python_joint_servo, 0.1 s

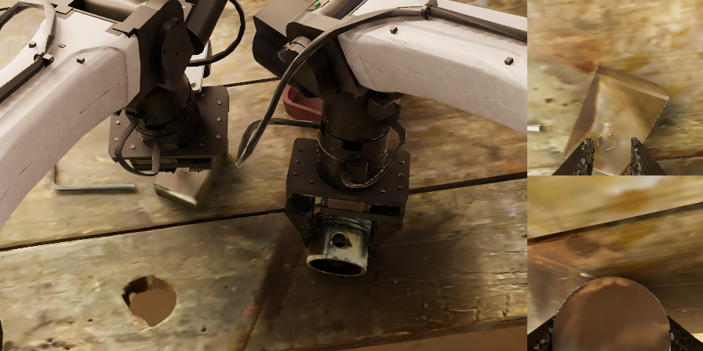R joints 34 127 96 -70 -19 50, 279 -56 29, -33 16 -93, -33 -94 -5, 55. L joints -33 128 104 -61 -2 -22, 384 73 46, 9 -1 -100, -19 -98 0, 25. Camera -2 6 761, 44 0 -90, -17 -98 -8
right.servo_j([0.590, 2.217, 1.678, -1.227, -0.330, 0.869])
right.gripper.move(0.055)
left.servo_j([-0.570, 2.230, 1.814, -1.065, -0.040, -0.388])
left.gripper.move(0.025)

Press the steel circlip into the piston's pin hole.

right.servo_j([0.594, 2.233, 1.669, -1.280, -0.343, 0.880])
right.gripper.move(0.014)
